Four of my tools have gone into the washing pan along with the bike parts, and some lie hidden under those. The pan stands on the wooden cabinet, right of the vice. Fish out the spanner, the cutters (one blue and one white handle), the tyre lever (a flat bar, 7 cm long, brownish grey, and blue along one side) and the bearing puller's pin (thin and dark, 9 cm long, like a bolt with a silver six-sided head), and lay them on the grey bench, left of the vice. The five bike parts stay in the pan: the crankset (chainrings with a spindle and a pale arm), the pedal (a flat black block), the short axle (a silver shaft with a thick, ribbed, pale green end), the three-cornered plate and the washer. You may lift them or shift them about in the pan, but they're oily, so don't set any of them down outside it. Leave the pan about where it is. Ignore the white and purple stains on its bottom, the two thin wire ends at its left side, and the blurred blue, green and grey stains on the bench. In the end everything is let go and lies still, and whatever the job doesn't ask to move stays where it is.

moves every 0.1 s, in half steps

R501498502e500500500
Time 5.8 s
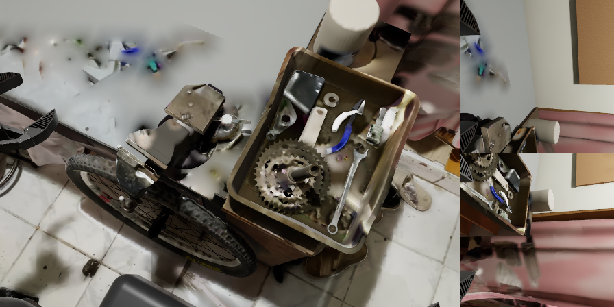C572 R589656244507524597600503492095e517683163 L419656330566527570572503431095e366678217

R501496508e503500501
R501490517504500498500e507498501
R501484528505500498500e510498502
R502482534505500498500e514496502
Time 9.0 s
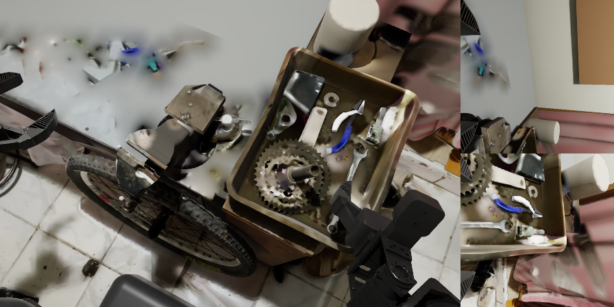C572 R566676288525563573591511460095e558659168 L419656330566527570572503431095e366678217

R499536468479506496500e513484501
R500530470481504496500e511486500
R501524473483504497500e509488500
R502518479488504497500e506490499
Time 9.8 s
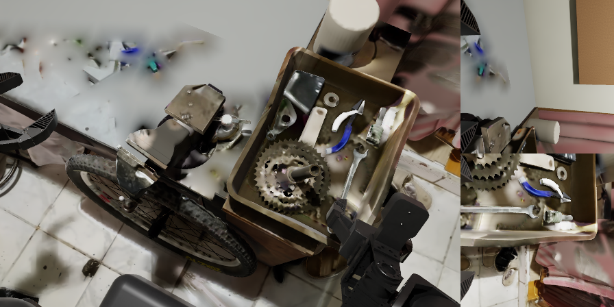C572 R567684279530574560589500455095e560655167 L419656330566527570572503431095e366678217

hold
hold
hold
R490504502497500499460
R479510507495500498460
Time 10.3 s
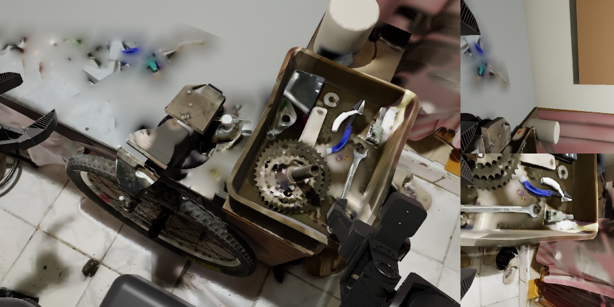C572 R567684279531574559589499455091e560655168 L419656330566527570572503431095e366678217

R471514509493498499460
R477510508495498498460
R483514510495498498467
R483518510495498498476
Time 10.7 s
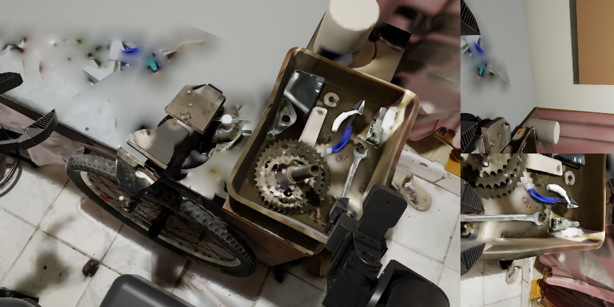C572 R562686281531576557590496456037e560656172 L419656330566527570572503431095e366678217

R483520510495498498488e505496517
R484518509495500498500e507492516
R493516510
R498518510496500500500
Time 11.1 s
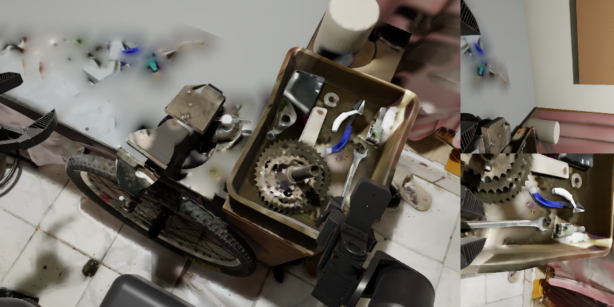C572 R559690283532577554590493456026e561656175 L419656330566527570572503431095e366678217

R500516509
R500514509497498499500
R500514509e507492510
R499514507497500499500e509490509
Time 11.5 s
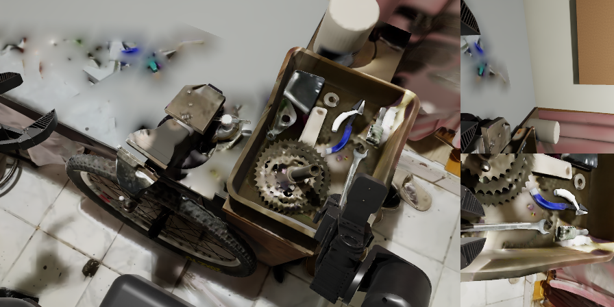C572 R559693285532578553590493457026e561656177 L419656330566527570572503431095e366678217

R500510504
R500508504
R502508505
R502508505
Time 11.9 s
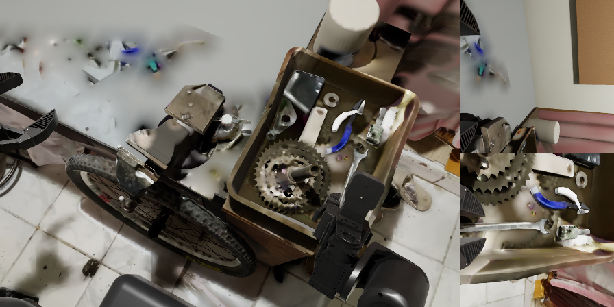C572 R559695286533579553590492457025e561656178 L419656330566527570572503431095e366678217

R502508505
R502508505e507492506
R502510505e507492506
R504508505
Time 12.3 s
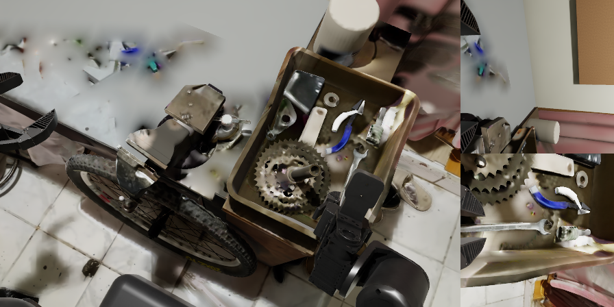C572 R560696287532579553590492457025e562655179 L419656330566527570572503431095e366678217

R504508505
R502508505
R502510505
R501510506
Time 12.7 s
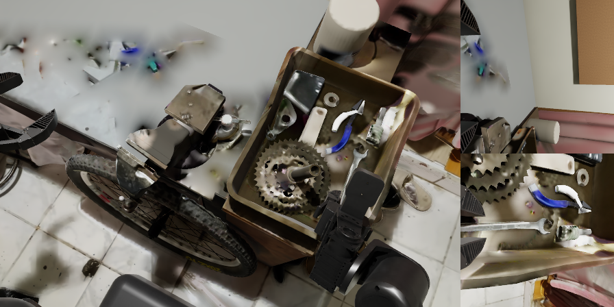C572 R561698288533579553590492457025e561656179 L419656330566527570572503431095e366678217

R502506504
hold
hold
hold
R501504502
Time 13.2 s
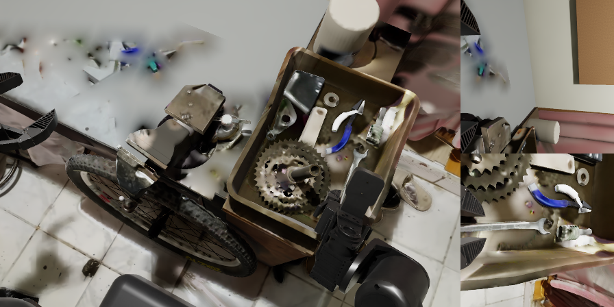C572 R561698288533579553590492457025e561656179 L419656330566527570572503431095e366678217

R502506504
R502508505
R502506505
R502508505
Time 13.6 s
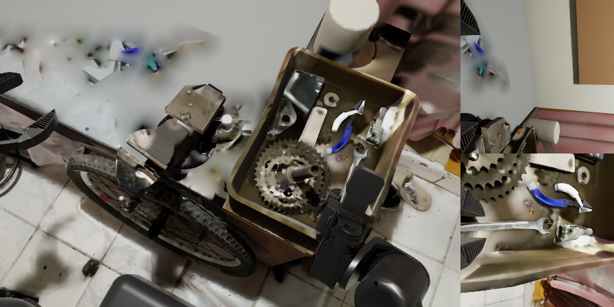C572 R562699289533579553590492457025e561656180 L419656330566527570572503431095e366678217

R502508505
R502508505
R502506505
R502508505
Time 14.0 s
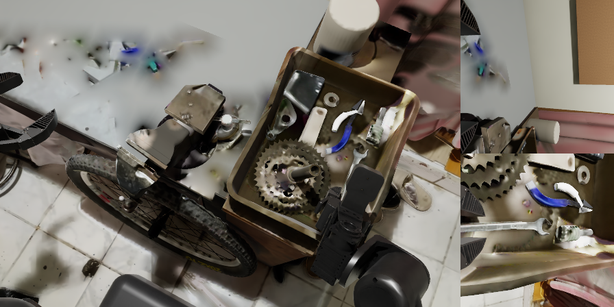C572 R562701290532579553590492457025e561657181 L419656330566527570572503431095e366678217

R502508505
R504508505
R504508505
R504508505
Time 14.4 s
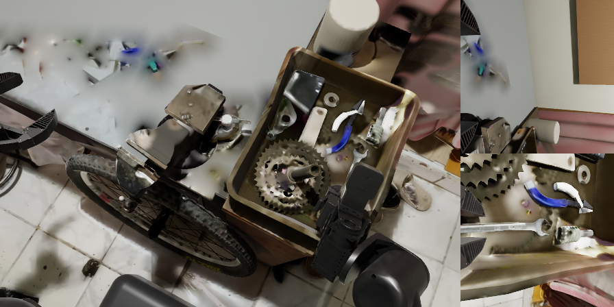C572 R562702291532579553590492457025e560657182 L419656330566527570572503431095e366678217

R504508505
R506508504
R506508504
R505508502
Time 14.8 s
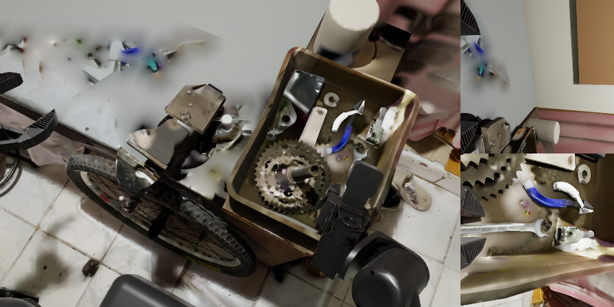C572 R563703292532579553590492457025e560658183 L419656330566527570572503431095e366678217

R505510502
R505510502
R505510502
R504510500
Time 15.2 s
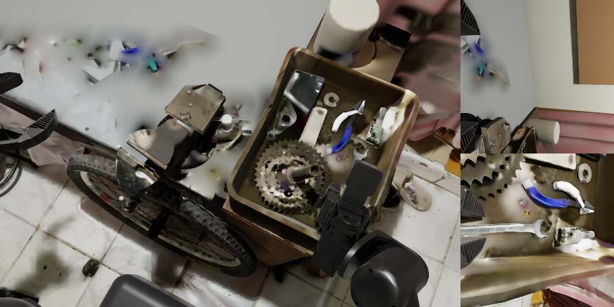C572 R563704293532578553590492457025e560658183 L419656330566527570572503431095e366678217

R504512498
R500500500
R500500500500500500500
hold
